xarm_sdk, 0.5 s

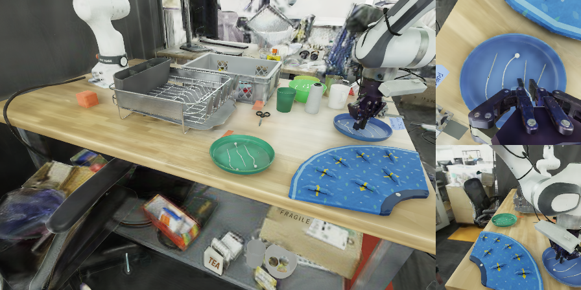R 625 -242 26, -1 0 -100, 17 99 0, 16. Camera 179 524 414, 75 -38 -54, -44 -90 2
arm.set_servo_cartesian([625.2, -241.5, 26.4, -179.9, -0.7, 170.4])
arm.set_gripper_position(154)

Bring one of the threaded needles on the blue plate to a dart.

arm.set_servo_cartesian([628.8, -242.7, 15.0, -179.8, 0.0, 170.3])
arm.set_gripper_position(149)
